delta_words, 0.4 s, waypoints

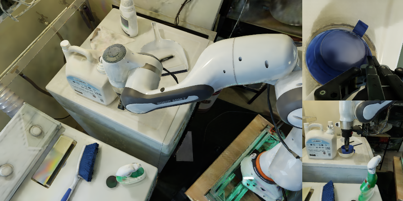R -94 759 379, 3 100 4, -37 5 -93, 3. Camera 969, 0 89 46, 100 0 0

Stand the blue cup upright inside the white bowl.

R left 11 down 19 away 6 tipleft 1 close 3
